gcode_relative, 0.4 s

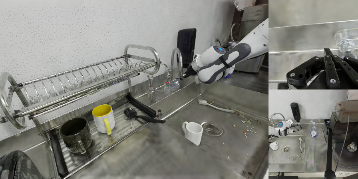R 881 -129 51, 69 -10 -72, 14 99 0, 0. Camera 329 672 474, 74 -49 -46, -59 -80 -10

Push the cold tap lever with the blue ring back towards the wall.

G91 G1 X-21.4 Y3.0 Z16.5 A0.0 B0.0 C0.0 S0.3
